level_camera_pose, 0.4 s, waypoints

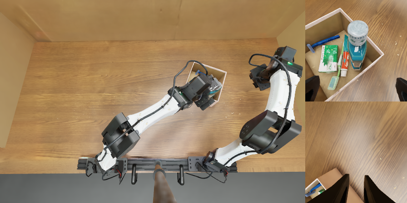R 488 726 353, 16 94 30, 42 21 -88, 22. L 244 731 292, 63 69 36, 50 0 -87, 90. Camera 908, 0 95 32, 100 0 0
R622681338516594530542521412022 L561683323563569536550500413090

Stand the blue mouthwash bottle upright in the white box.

R622681338517594530542520412022 L560676322565567536549499413090
